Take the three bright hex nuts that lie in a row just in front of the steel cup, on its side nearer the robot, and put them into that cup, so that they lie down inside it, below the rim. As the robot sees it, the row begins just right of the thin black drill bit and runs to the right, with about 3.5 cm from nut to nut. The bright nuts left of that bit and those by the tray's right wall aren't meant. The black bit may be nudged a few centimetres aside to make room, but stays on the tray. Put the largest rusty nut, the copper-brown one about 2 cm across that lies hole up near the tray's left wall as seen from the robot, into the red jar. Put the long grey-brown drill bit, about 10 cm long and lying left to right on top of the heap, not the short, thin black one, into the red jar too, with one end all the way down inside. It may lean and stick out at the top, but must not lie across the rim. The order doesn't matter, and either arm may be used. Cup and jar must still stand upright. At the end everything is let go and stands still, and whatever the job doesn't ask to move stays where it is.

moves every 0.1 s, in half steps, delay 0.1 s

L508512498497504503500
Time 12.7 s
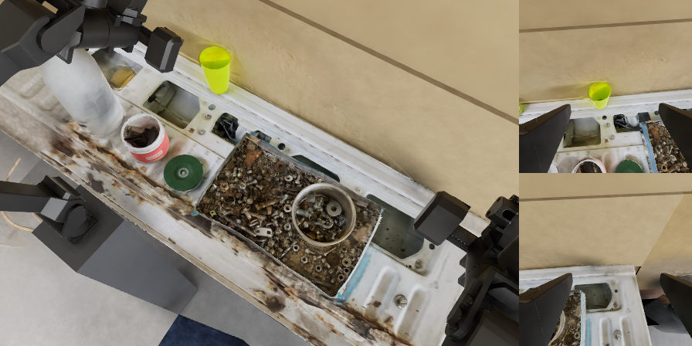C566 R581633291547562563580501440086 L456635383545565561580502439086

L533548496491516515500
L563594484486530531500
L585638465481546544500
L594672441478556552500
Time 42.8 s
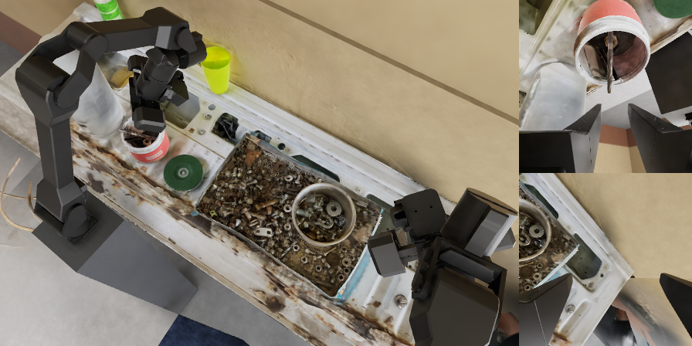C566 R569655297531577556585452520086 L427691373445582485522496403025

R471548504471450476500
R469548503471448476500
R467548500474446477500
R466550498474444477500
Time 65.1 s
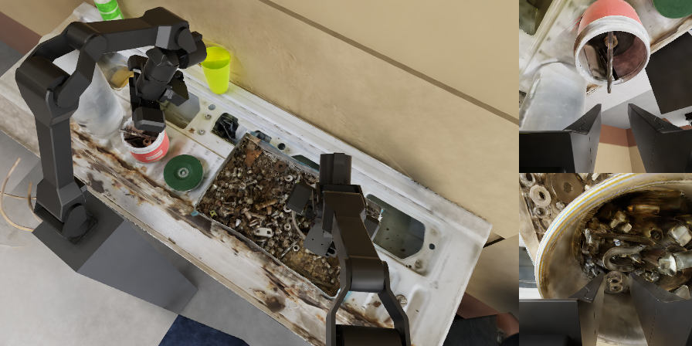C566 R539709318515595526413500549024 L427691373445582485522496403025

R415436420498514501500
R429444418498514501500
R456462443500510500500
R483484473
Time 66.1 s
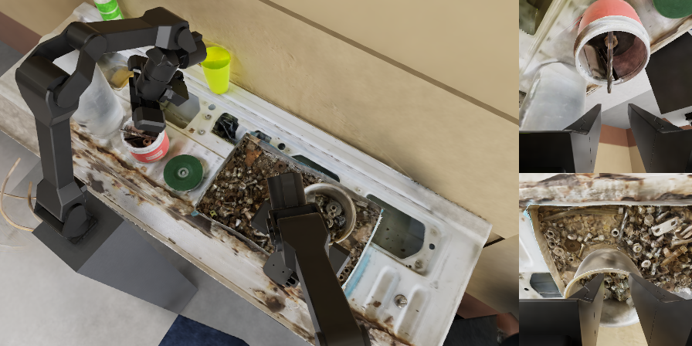C566 R522696302517596524418500558024 L427691373445582485522496403025

R488570497
R486590489502500499500
R487590482
R491576480
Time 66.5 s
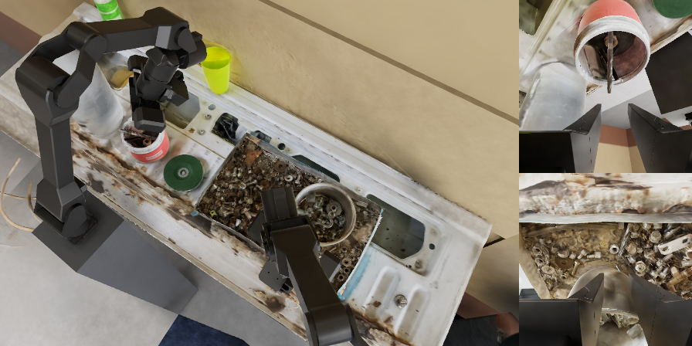C566 R520710301517595524418500558024 L427691373445582485522496403025

R495550485
R497522495
hold
hold
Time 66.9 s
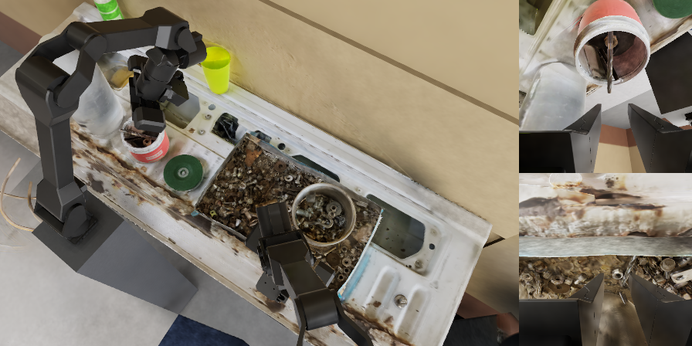C566 R519719298517595525418500558024 L427691373445582485522496403025

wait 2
R503506501506500495500
R506514504509500491500
R510522502511502491500
R510522502511502491500
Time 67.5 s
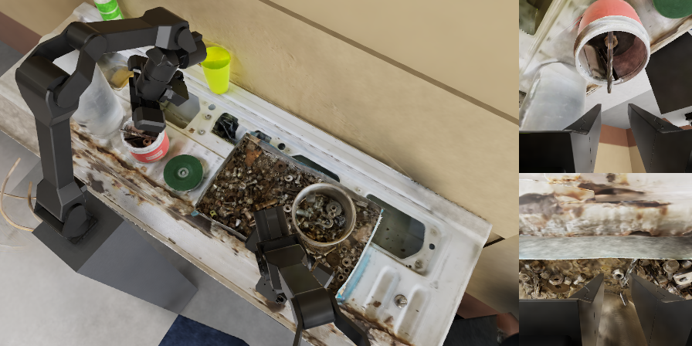C566 R520721299521593529418500558024 L427691373445582485522496403025

R509522500511500491500
R509518500511500491500
R505510502506500495500
R502510499
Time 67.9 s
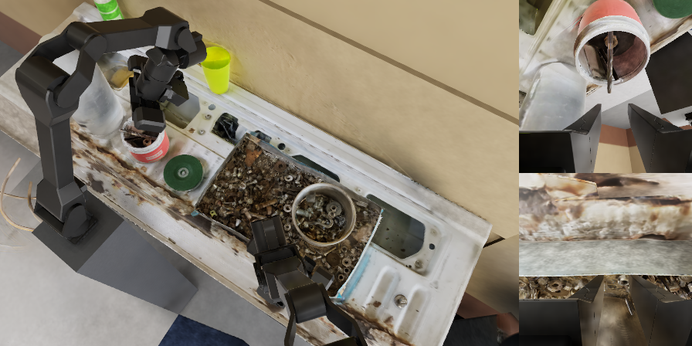C566 R521724299526590536419501558024 L427691373445582485522496403025

R500510500
R495508503
R492502506
R494500505
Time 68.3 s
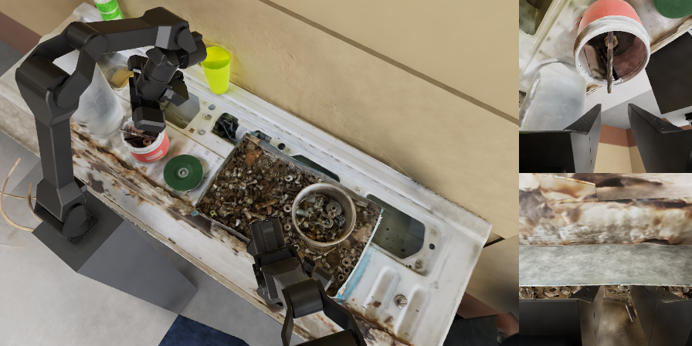C566 R521726300527589536419501558024 L427691373445582485522496403025

R495500504
R494500507
R494502507
R499500507
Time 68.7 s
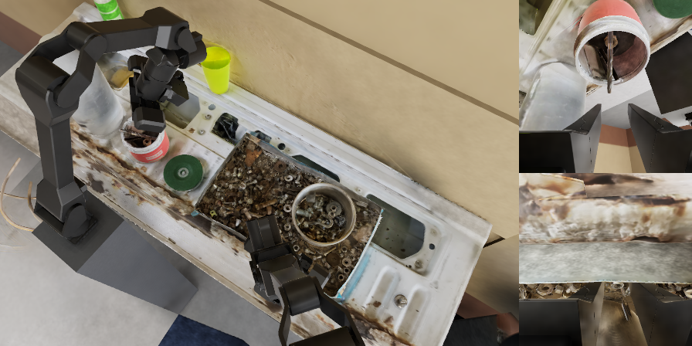C566 R520726301527589536419501558024 L427691373445582485522496403025

R503500505
R505498506
R505498506
R507498506
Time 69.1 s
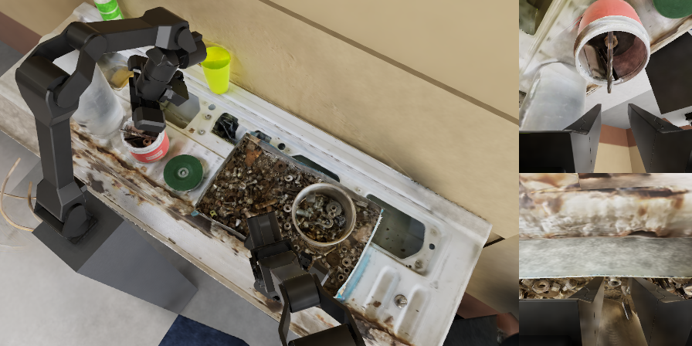C566 R520725302527589536419501558024 L427691373445582485522496403025

R507500506
R505500506
R505500506
R503500503
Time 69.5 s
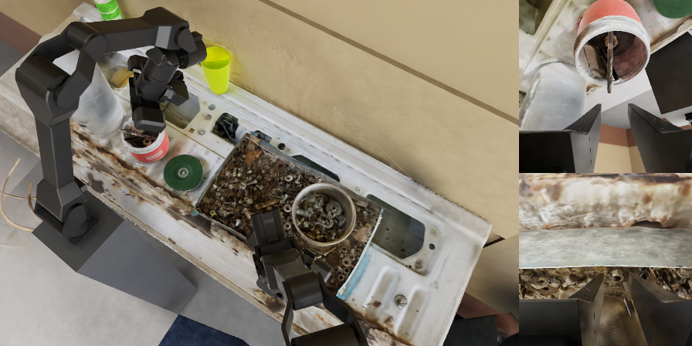C566 R521725304527589536419501558024 L427691373445582485522496403025

R503504501
R501506502
R501504502500500500476
R500500500500500500476
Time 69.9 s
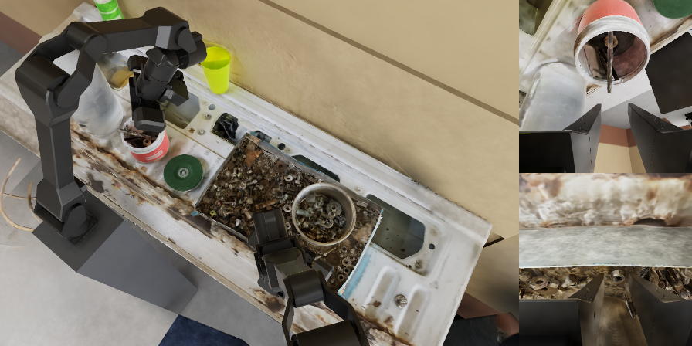C566 R522726304527589536419501558018 L427691373445582485522496403025

R500500500500500500488
R500500500500500500489
R500500500500500500489
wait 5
R500496500
R495482503
R489462505498500501490
R485442507
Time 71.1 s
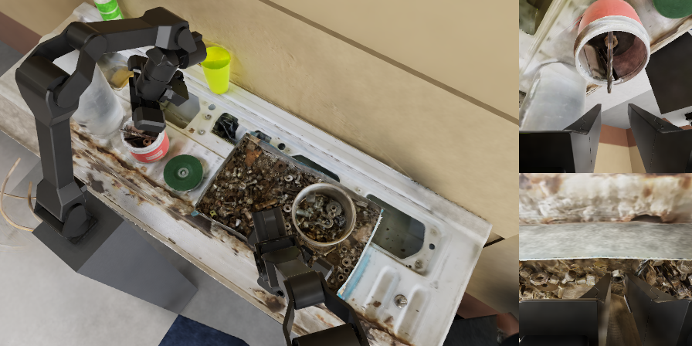C566 R521723304527589536419501558012 L427691373445582485522496403025

R486428502497500503490
R485416496
R483410488497500503490
R487412482497500503490
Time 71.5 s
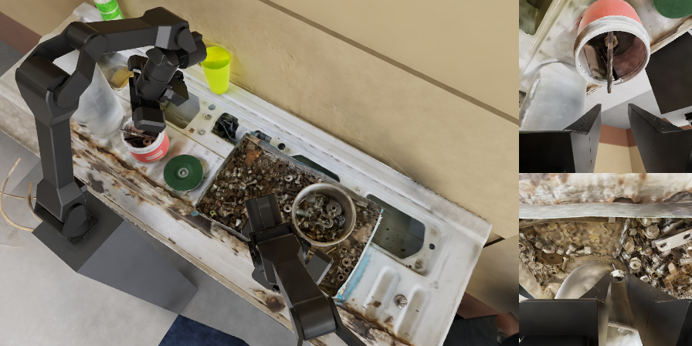C566 R518709304525591534419501558012 L427691373445582485522496403025

R490416478
R493428475496500502490
R494444478
R499466487
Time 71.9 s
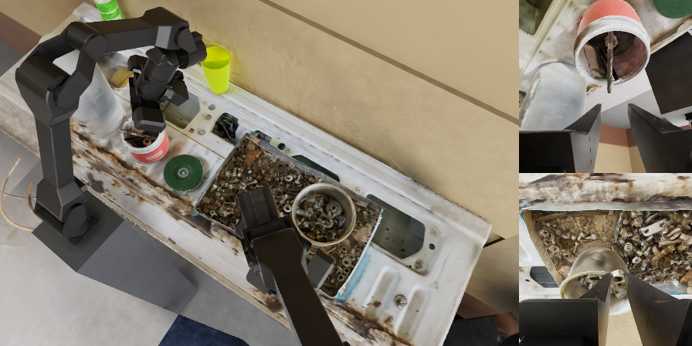C566 R516693300524591532419501558012 L427691373445582485522496403025

R500486496
hold
hold
hold
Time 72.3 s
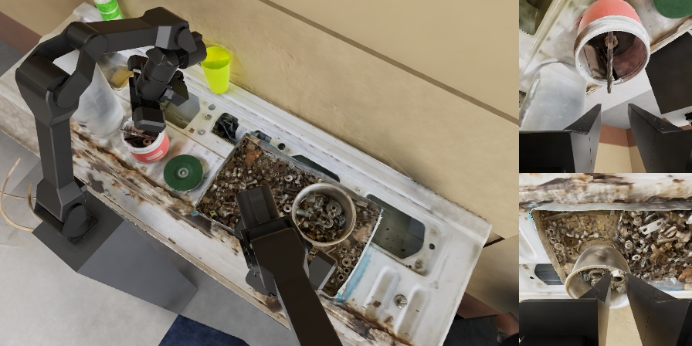C566 R516690299524592532419501558012 L427691373445582485522496403025

hold
R509510511498500501490
R536538541493500503490
R571572569489500505490
R599592578490500507490
R603592565493500508490
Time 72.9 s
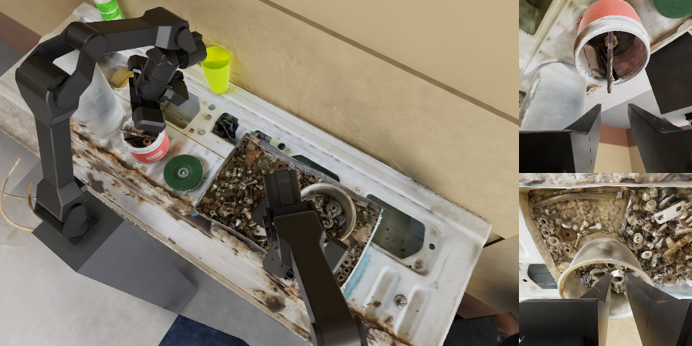C566 R526699308522594527419501559012 L427691373445582485522496403025

R576566540494498507490
R532530516
R506506504
hold
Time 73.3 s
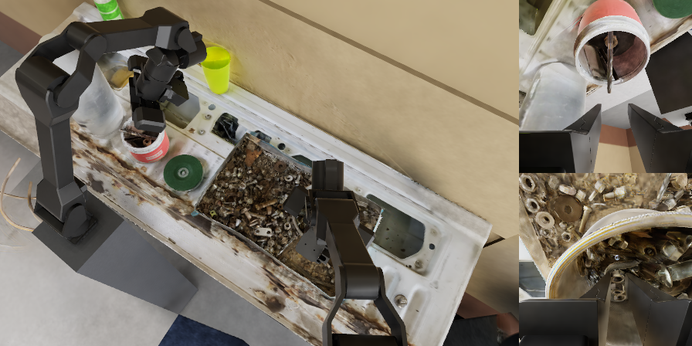C566 R538710315518595525418500558012 L427691373445582485522496403025

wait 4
R499502498500500500514
R499502498500500500513
R500500500500500500512
hold
